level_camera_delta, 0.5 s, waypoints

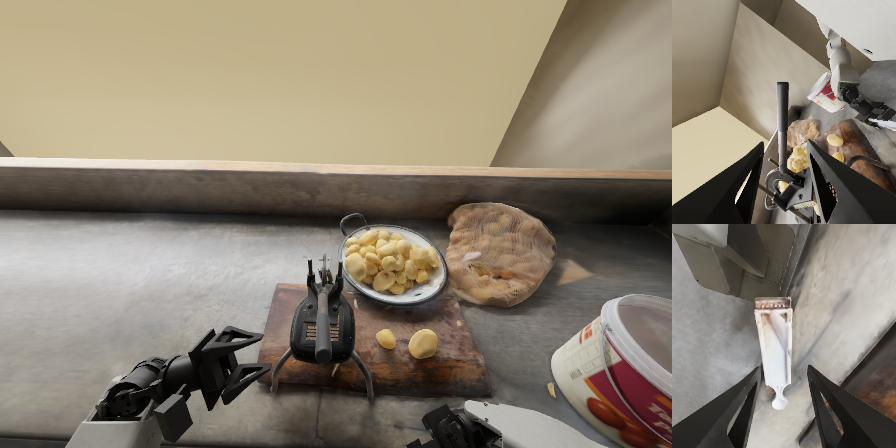R 265 779 89, -4 100 0, -32 -1 95, 54. L -127 406 154, 96 -21 16, 26 81 -53, 51. Base. Camera 810, 0 62 79, 100 -1 0

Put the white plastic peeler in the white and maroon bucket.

R499509499501500500461 L500500500500500500501 B500500500
